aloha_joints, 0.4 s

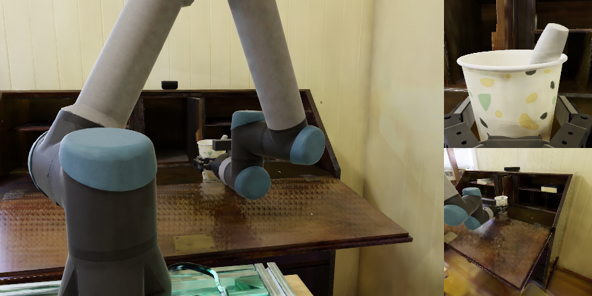R joints -240 -60 124 -63 21 -181, 550 -220 57, 99 17 -1, 17 -99 -1, 78. Camera -480 -62 280, 97 -17 -18, -18 -98 0
[-4.186, -1.050, 2.173, -1.106, 0.360, -3.154, 0.91]

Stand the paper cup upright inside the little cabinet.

[-4.186, -1.066, 2.172, -1.090, 0.360, -3.154, 0.91]
